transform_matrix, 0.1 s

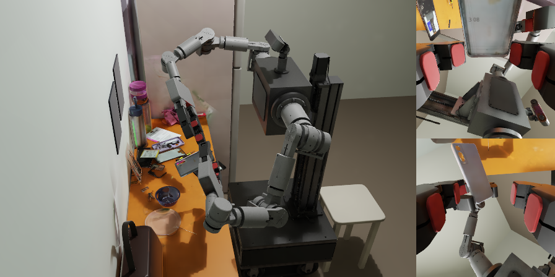R 404 132 298, -23 81 -54, -44 -58 -68, 106. L 345 219 258, -9 -99 -9, 29 -11 95, 63. Camera 493 1561 1273, -8 -82 -56, -99 10 0
right matrix: 0.868 -0.439 -0.233 0.404 -0.079 -0.585 0.807 0.132 -0.490 -0.682 -0.542 0.298; gripper: 0.106
left matrix: 0.954 0.285 -0.090 0.345 -0.061 -0.109 -0.992 0.219 -0.293 0.952 -0.087 0.258; gripper: 0.063

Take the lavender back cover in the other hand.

right matrix: 0.880 -0.425 -0.213 0.409 -0.073 -0.564 0.823 0.144 -0.470 -0.708 -0.527 0.304
left matrix: 0.952 0.294 -0.081 0.348 -0.065 -0.065 -0.996 0.221 -0.298 0.954 -0.043 0.264; gripper: 0.052
